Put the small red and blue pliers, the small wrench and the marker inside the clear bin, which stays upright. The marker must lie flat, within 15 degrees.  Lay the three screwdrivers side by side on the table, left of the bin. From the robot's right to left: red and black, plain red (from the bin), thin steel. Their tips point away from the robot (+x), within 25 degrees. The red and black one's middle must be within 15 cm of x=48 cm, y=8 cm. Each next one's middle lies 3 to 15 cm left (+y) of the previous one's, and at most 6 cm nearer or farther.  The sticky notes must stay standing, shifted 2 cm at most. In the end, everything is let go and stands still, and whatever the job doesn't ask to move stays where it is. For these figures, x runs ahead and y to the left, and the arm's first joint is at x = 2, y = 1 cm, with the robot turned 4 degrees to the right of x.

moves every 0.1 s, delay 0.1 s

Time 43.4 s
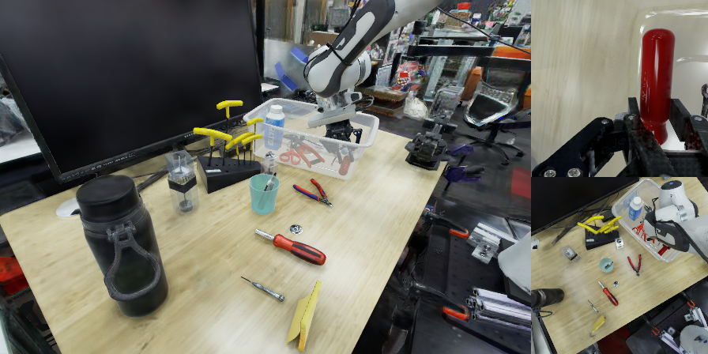C533 R573604435536590474418544538034e596468370

R499504498
R499504498
R499504498
R499503497
R499502497
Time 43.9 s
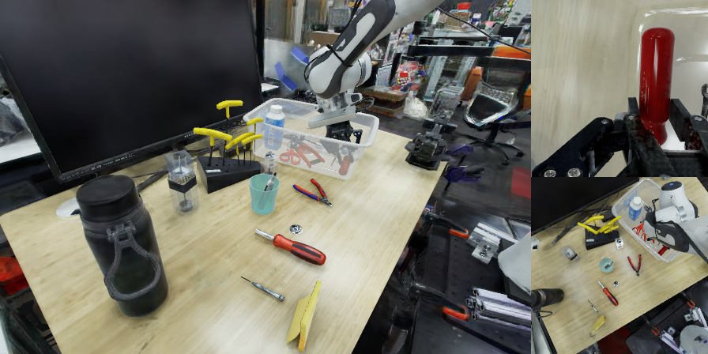C533 R574605435535590475418543538034e596468371

R498500497
R498499498
R498499498
R498499498
R498499498
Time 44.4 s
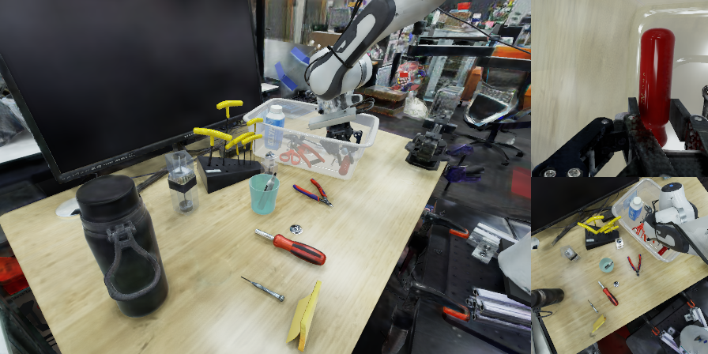C533 R573606435535590475418542538034e596468370

R499499498
hold
hold
hold
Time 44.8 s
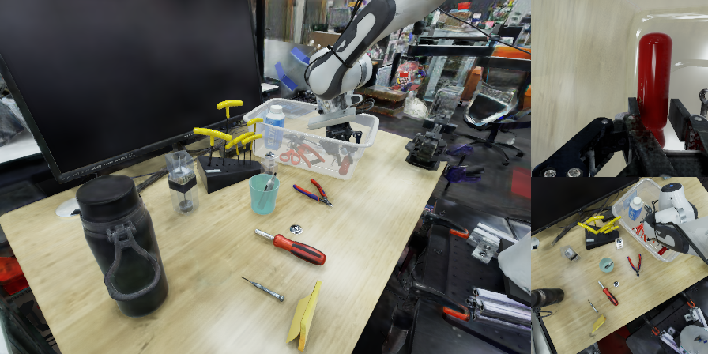C533 R573606434534590475418542538034e596468370

R501499501
R501499501
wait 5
R500500500500500500466
R500500500500500500466
R500500500500500500470
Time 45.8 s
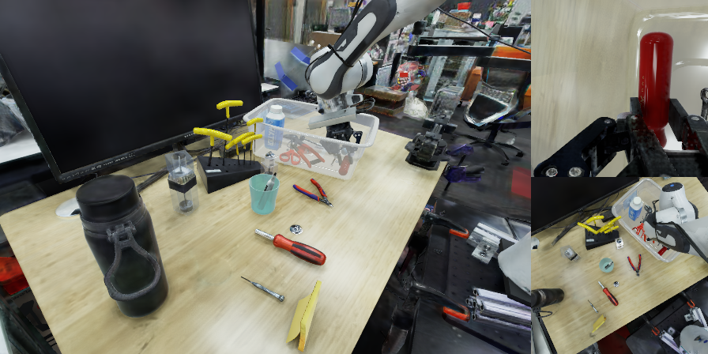C533 R573605434534590475418542539028e596468370

R500500500500500500472
R500493500500500500472
R500487501500500500472
R500471500
R501456499
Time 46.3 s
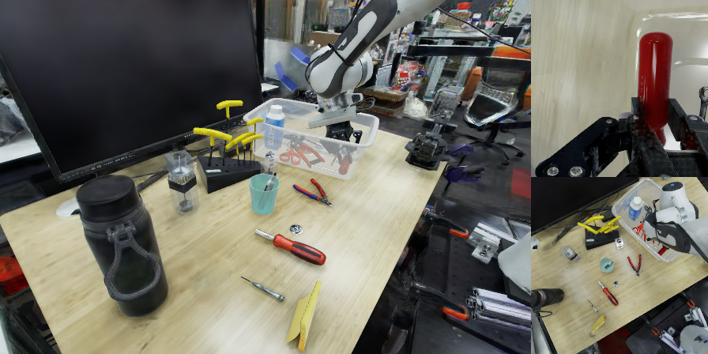C533 R572604435533591475417541539028e597466369

R503434496499499499490
R505418494
R505407488500496499490
R505403483501494499490
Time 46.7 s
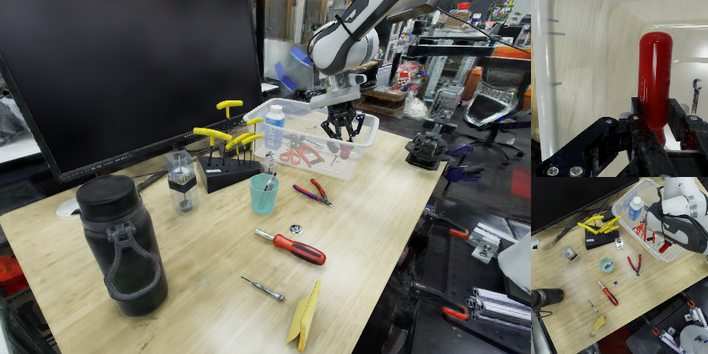C533 R571584434531591475417539539028e604459363

R502412467501488500490
R500424452502484501490
R494455435502478502490
R490482424502474503490
